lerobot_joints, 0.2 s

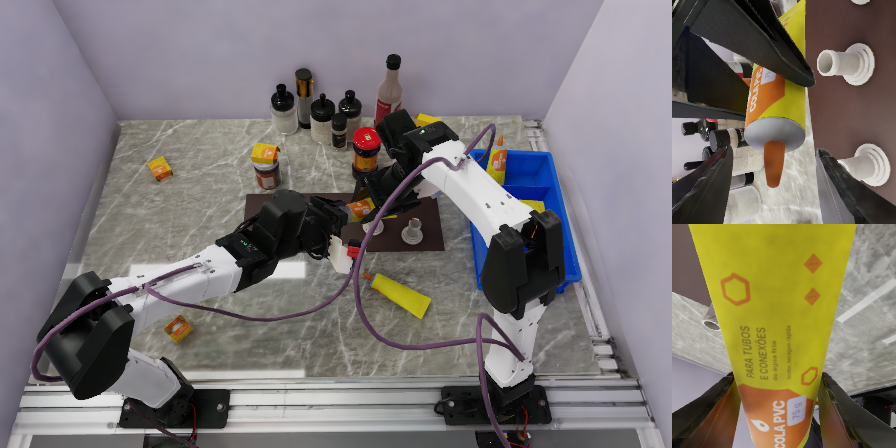R joints 25 109 100 -67 -11 93, 347 -62 163, 13 28 -95, -89 -39 -24, 41. L joints -45 83 52 6 13 72, 313 -15 190, 46 -79 -41, -55 11 -83, 49. Camera -181 1 957, 53 -1 -85, -1 -100 0
{"right_j1.pos": 25.2, "right_j2.pos": 109.1, "right_j3.pos": 99.9, "right_j4.pos": -67.5, "right_j5.pos": -10.7, "right_j6.pos": 92.5, "right_grip.pos": 50, "left_j1.pos": -44.8, "left_j2.pos": 83.3, "left_j3.pos": 52.0, "left_j4.pos": 5.8, "left_j5.pos": 13.0, "left_j6.pos": 71.9, "left_grip.pos": 59}

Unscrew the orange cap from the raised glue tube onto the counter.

{"right_j1.pos": 25.2, "right_j2.pos": 109.1, "right_j3.pos": 99.9, "right_j4.pos": -67.5, "right_j5.pos": -10.7, "right_j6.pos": 92.5, "right_grip.pos": 0, "left_j1.pos": -44.8, "left_j2.pos": 83.3, "left_j3.pos": 52.0, "left_j4.pos": 5.9, "left_j5.pos": 12.9, "left_j6.pos": 71.8, "left_grip.pos": 58}
